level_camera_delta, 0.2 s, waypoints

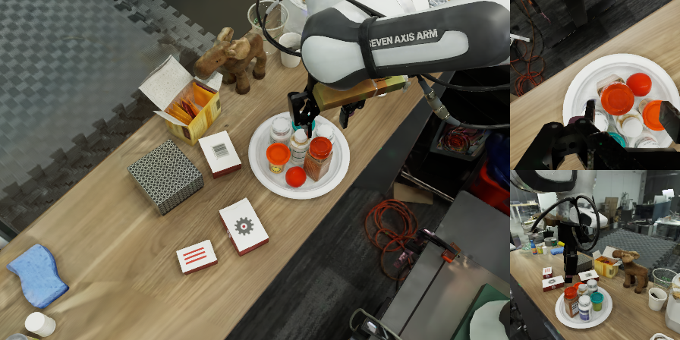R 130 724 476, 7 98 -19, -95 0 -31, 61. Camera 898, 0 88 47, 100 0 0

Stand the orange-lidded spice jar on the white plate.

done
